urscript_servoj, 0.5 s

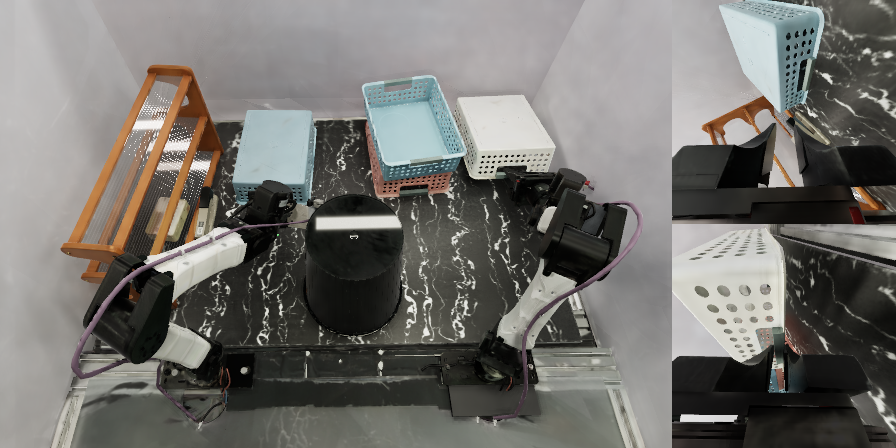R joints -28 112 51 34 -26 77, 469 -433 80, 91 1 -41, -41 -3 -91, 15. L joints -32 83 45 -3 -25 71, 371 201 133, 81 2 -59, -59 1 -81, 25. Camera -180 4 940, 51 2 -86, -1 -100 -2
servoj([-0.4930, 1.9537, 0.8906, 0.5925, -0.4494, 1.3454]) # right
rq_move(211) # right
servoj([-0.5526, 1.4508, 0.7873, -0.0471, -0.4307, 1.2416]) # left
rq_move(183) # left

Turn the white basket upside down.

servoj([-0.4811, 1.9934, 0.8654, 0.4371, -0.3990, 1.3009]) # right
rq_move(255) # right
rq_move(180) # left
